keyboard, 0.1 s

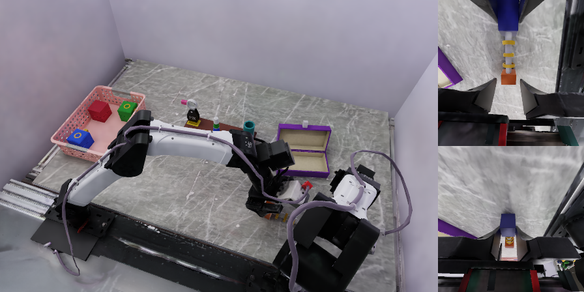R 247 759 322, 0 100 1, -46 1 -89, 34. L 134 753 382, 45 86 -24, -47 0 -88, 59. Camera 799, 0 78 62, 100 1 0

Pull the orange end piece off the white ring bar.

R> x34
